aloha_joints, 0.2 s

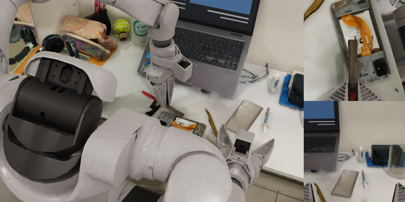R joints -142 3 8 -166 4 -24 8, 360 -248 184, 94 3 -35, 2 -100 -1, 119. L joints -33 19 123 -89 -43 36 -50, 510 34 50, -1 -6 -100, -95 30 -1, 10. Camera -361 -288 1009, 64 27 -72, 39 -92 0
[-0.575, 0.338, 2.152, -1.545, -0.753, 0.631, -0.878, 0.09, -2.484, 0.058, 0.138, -2.894, 0.076, -0.419, 0.131, 0.99]

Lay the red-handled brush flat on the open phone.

[-0.501, 0.231, 2.037, -1.546, -0.828, 0.852, -0.804, 0.00, -2.484, 0.058, 0.138, -2.894, 0.076, -0.419, 0.131, 0.99]
